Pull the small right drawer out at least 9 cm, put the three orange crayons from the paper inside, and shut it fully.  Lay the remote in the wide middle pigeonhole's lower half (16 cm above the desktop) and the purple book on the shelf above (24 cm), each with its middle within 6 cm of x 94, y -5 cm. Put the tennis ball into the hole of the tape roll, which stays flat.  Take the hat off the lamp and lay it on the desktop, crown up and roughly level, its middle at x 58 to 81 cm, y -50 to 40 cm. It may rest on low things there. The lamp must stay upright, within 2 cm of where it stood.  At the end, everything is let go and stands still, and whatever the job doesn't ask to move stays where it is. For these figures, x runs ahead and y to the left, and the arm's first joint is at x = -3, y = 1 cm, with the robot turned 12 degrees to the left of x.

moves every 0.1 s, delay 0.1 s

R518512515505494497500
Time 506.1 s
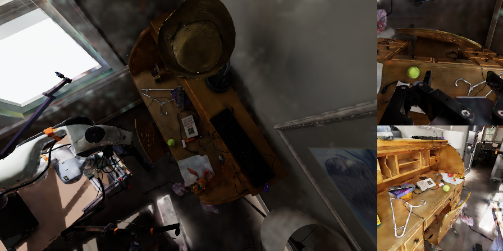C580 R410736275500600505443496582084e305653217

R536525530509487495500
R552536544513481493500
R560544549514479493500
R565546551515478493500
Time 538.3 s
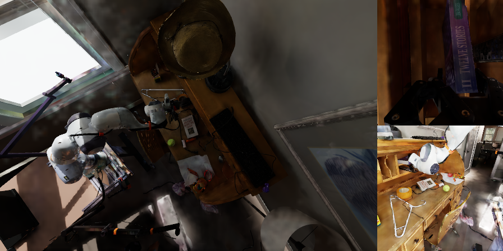C580 R514763341597506525495600499050e376688274

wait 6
R473500492
R447500484501501501500
R429502467505505507506
R419500453509510513506
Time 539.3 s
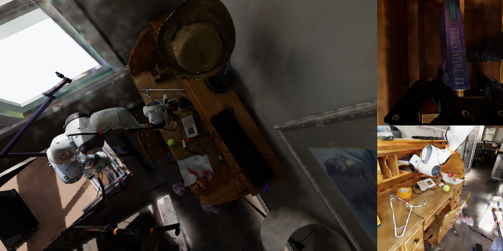C580 R504766337597508521491600500054e371681271

R419497439512514519512
R421495430514516521507
R422497427515516523512
R423500428515516524506
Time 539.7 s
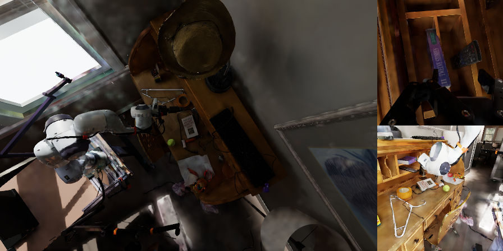C580 R485768319596526506473595515067e361668264

R425502428516517524512
R426503428516517524507
R433506433516517524510
R440508438515516524500
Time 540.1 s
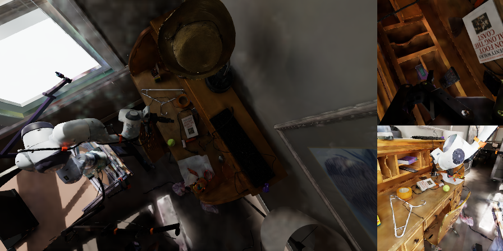C580 R470770301589546495458584535078e351659254

R454512448514516524505
R465516456514515524500
R477521465514515524500
R486525471515515523500
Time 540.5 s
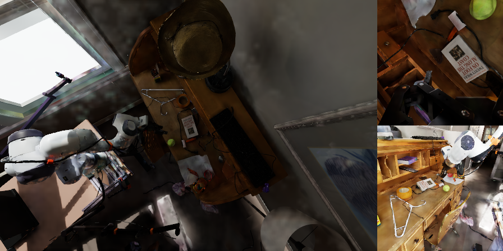C580 R459776286572568487448566555083e346655247

R494528477515515523500
R499531480515514523500
R504535483515514523500
R507535485515513521500
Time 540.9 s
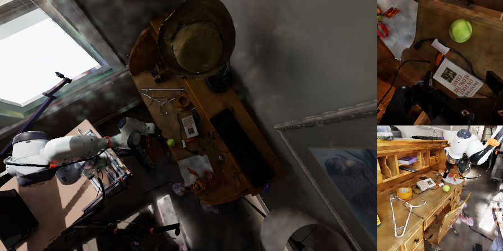C580 R458784277550585486448543574083e350656245

R506526493511508515500
R509526494511508514500
R511527493512510516500
R513530489513513519500
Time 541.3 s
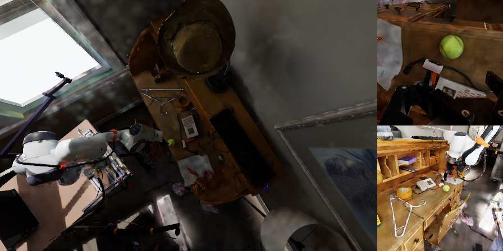C580 R459793273532594492453523585083e357660245

R515533486514514521500
R515528490512512518500
R514523494510509515500
R511514500506504509500
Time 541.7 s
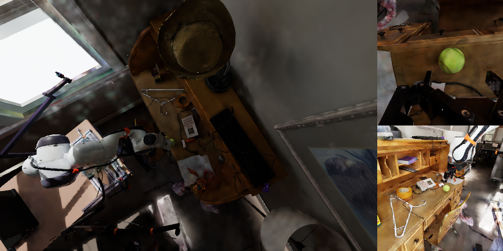C580 R461802268512599500465504593083e365664242

R508507504503501505500
R505501506
R502498505
R502497504
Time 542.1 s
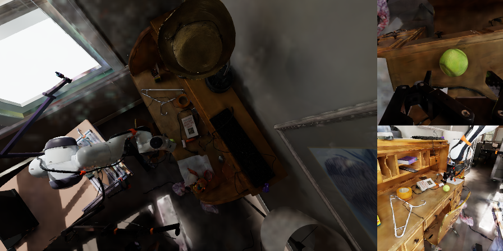C580 R463804268509600502466501594083e369667241

R502497502
R502497501
hold
hold
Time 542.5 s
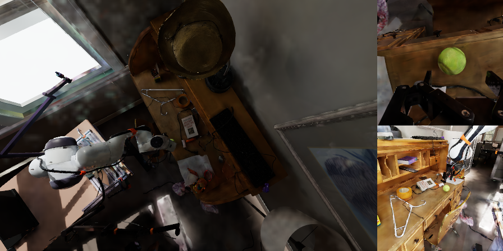C580 R463803269508600503466500594083e370667241

hold
hold
hold
hold
